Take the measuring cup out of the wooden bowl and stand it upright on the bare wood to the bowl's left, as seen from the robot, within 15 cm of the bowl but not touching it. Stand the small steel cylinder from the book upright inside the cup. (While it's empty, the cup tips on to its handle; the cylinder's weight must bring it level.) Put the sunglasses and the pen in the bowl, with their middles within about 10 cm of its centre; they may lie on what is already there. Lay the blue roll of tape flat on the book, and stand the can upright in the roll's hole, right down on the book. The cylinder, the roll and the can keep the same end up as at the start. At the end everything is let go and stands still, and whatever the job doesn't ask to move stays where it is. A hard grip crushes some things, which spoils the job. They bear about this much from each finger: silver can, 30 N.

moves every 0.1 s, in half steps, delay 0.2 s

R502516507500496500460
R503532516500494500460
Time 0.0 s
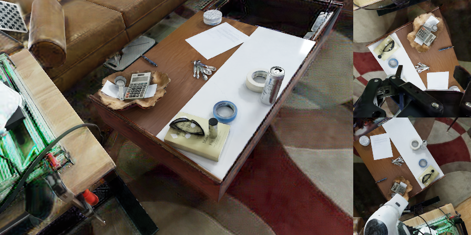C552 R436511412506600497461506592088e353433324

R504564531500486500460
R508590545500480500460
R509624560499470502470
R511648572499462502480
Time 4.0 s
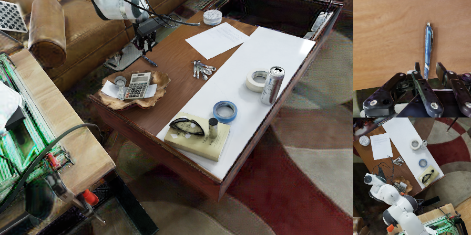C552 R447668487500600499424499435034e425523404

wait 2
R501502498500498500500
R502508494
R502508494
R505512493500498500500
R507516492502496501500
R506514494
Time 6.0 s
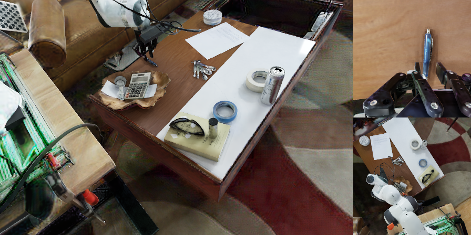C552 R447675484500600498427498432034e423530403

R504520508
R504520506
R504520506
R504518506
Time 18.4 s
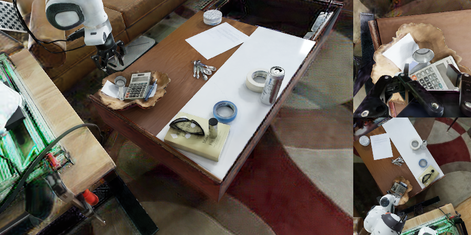C552 R420651437500600500571500570069e400484413

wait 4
R500512500499498502500
R501528503
R502562505
R504594508499496502500
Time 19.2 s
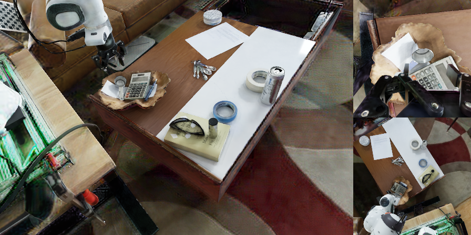C552 R420651437500600500571500570069e400486414

R504606506
R505608504
R504586506
R501564509
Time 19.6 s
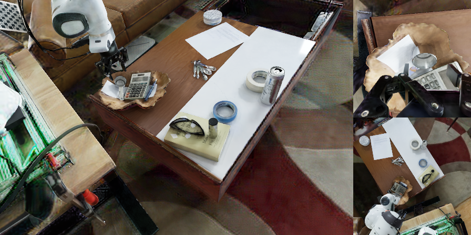C552 R420663437500600499570501571069e401495415

R500536513
R497518514
R496502511503498503493
R492492504503498503493
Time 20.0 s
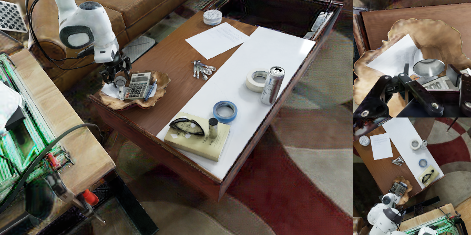C552 R421670436501600498570501571069e401503416

R493492502503498503468
R492492499502498505474
R492492497501498504476
R492492497501498504484
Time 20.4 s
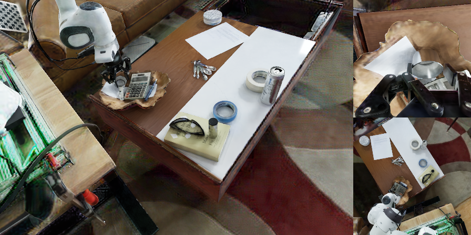C552 R421670437501600499570500571052e402504416

R492492497501498504484
R492492497501498504484
R492492497
R492492497
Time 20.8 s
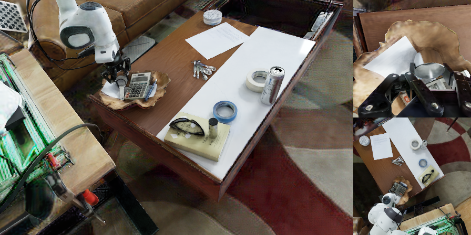C552 R421670437501600499570500572052e403503416

R492492497
R494494498
R494480498
R498468499
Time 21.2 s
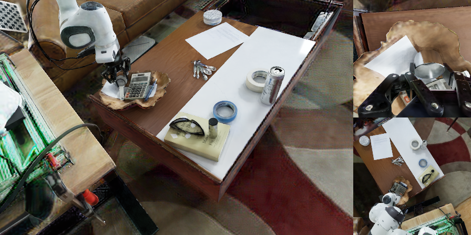C552 R421670437499600500569501572052e405502415

R502430501
R502394501
R502364505
R502344507
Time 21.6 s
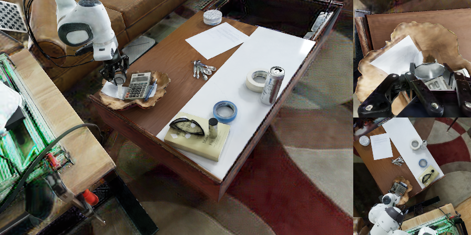C552 R420664437499600500569500573052e403496414

R501360515497500501490
R500380525499496502490
R500414532502468505490
R502444537504440506490
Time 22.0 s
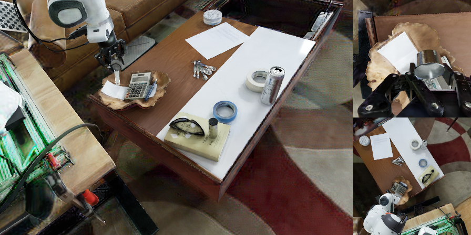C552 R422645440500600501567499574052e399480412

R508468537508412507490
R516480539510398508490
R517488542514392507490
R520490547517390506490
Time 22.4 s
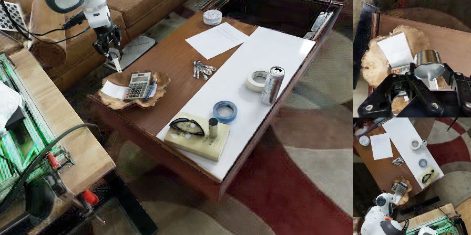C552 R422637446498600504536497593052e400472408

R519494555522388503490
R521498560523388500490
R522504565527388497490
R524512565527388495490
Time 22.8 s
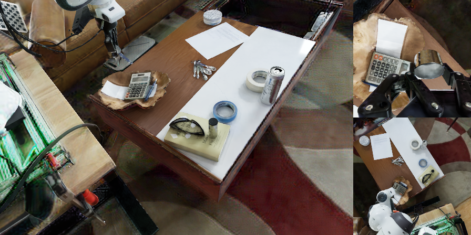C552 R423635451490599509480489597052e411472403

R522524565530390493490
R524534565530390492490
R525546564529402491490
R525554562529416491490
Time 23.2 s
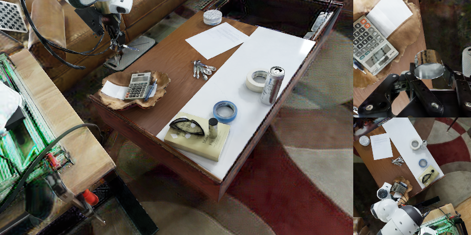C552 R424634458485598516430479568052e422474397

R525582564519446494490
R524608565512470496490
R521646556507486498490
R516674546504494499490
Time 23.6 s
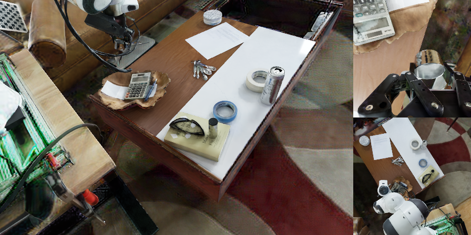C552 R427639463482596520411475537052e430483395

R516674533
R519666526
R523636521502500494490
R523608519501500492490
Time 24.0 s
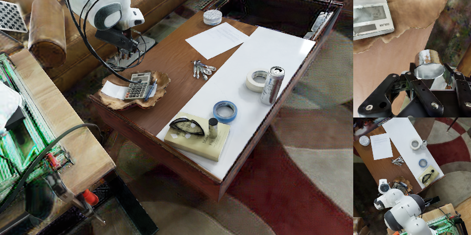C552 R426657467479596521410473535052e432499398

R523584514501498492490
R519568511501498492490
R518552508501498492490
R519542507500498494490
